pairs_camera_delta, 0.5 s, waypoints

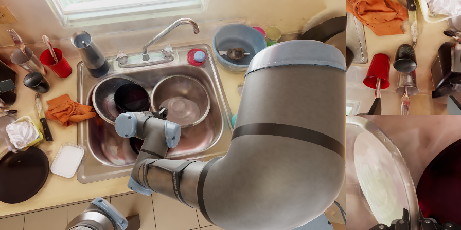R -41 20 880, 32 -3 95, -54 81 21, 12. L -528 -79 587, -20 -30 93, -94 33 -9, 86. Camera 895, 0 -37 -93

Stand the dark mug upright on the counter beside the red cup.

R: position x=+1 y=+5 z=+10 rotation rx=-0.1 ry=+0.1 rz=+0.0 grip=-12 | L: position x=+19 y=+13 z=-34 rotation rx=-0.4 ry=+0.1 rz=-0.1 grip=+2
